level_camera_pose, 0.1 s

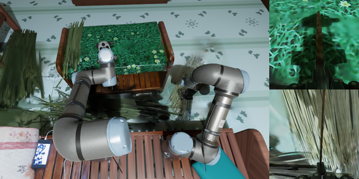R 435 1294 565, -47 85 -25, 80 29 -52, 2. L -192 828 659, -15 82 55, 96 -1 27, 18. Camera 1075, -1 89 46, 100 1 0
R609823391453585475580529448002 L452707415485582555596499527018

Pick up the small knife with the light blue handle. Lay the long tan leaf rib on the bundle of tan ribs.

R614825395453584472584532456000 L451708420489582556598499519000
